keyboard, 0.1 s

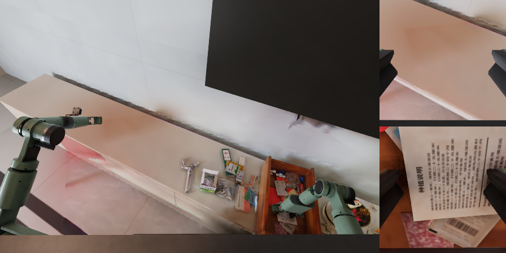R 479 965 262, -3 100 0, 98 3 -18, 67. L -441 609 565, 2 69 72, 100 -2 0, 75. Base. Camera 1000, 1 75 66, 100 -1 0

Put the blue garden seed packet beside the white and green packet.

R> f2 s1 z8
